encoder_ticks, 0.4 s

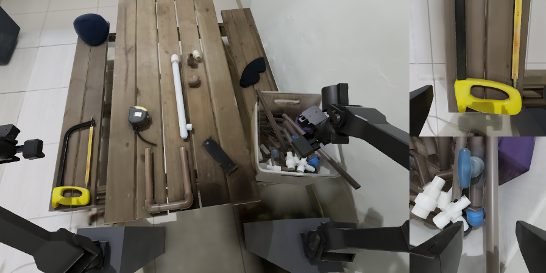R joints -6 92 53 -35 15 -34, 313 -386 48, 22 -28 -93, 41 -84 35, 39. L joints 46 131 92 -48 5 40, 309 614 -26, 10 -2 -99, 10 -99 3, 84. Camera 59 4 655, 41 -2 -91, -4 -100 0
1985,3100,2650,1645,2217,1657,39,2577,3536,3094,1503,2103,2506,84

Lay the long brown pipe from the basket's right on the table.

1920,3217,2609,1812,2213,1583,39,2577,3536,3094,1503,2103,2506,86
